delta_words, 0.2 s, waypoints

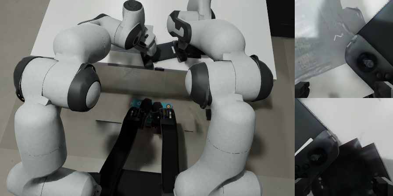R 214 926 717, -1 100 0, 50 1 87, 78. L -43 928 653, 1 100 0, 86 -1 -51, 78. Camera 981, 1 92 40, 100 -1 0

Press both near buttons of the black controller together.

R left 6 up 15 near 15 tipaway 0 L right 8 up 16 near 13 tipaway 0
